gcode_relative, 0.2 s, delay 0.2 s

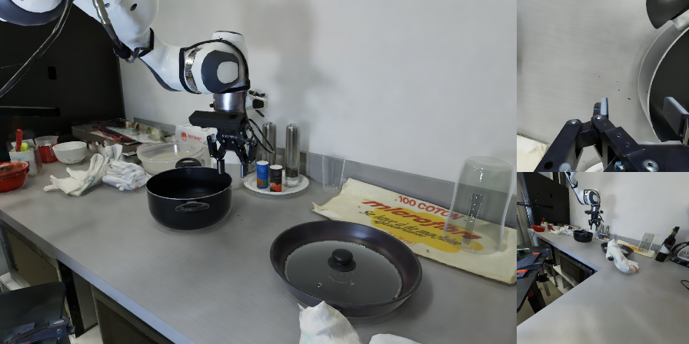R 612 321 161, 0 0 -100, -68 74 0, 62. Camera 329 -525 499, 36 86 -35, 92 -39 0

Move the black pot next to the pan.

G91 G1 X-2.2 Y5.0 Z-0.2 A0.1 B0.0 C0.4 S57.0
